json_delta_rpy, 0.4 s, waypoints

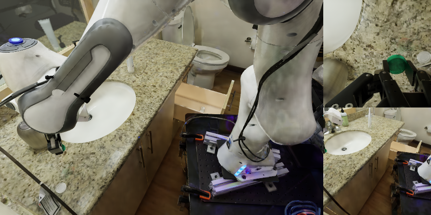R -77 624 104, -9 15 -98, -86 -51 0, 31. Camera -356 276 608, 68 4 -73, 6 -100 0

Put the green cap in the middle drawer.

{"arm": {"position": {"x": 5.6, "y": -19.0, "z": 1.1}, "rotation": {"roll": -0.3, "pitch": -0.3, "yaw": -0.1}, "grip": 0.00}}
